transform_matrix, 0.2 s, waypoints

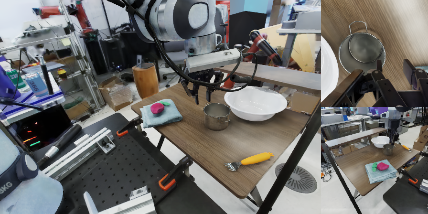R 544 -3 125, 2 -3 -100, -87 49 -3, 37. Camera 180 -333 420, 42 73 -53, 81 -57 -15
matrix: -0.490 -0.871 0.025 0.544 -0.872 0.490 -0.026 -0.003 0.010 -0.034 -0.999 0.125; gripper: 0.037

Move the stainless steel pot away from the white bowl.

matrix: -0.476 -0.879 0.003 0.549 -0.880 0.476 0.001 -0.006 -0.003 -0.002 -1.000 0.114; gripper: 0.038
